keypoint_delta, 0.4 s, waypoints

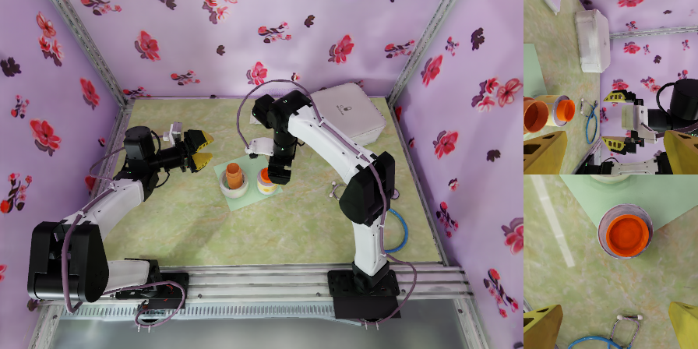R 61 673 413, 0 100 -1, 17 1 99, 83. L -147 615 443, 87 18 46, 20 -98 1, 76. Camera 843, 0 87 50, 100 0 0

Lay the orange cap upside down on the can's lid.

done
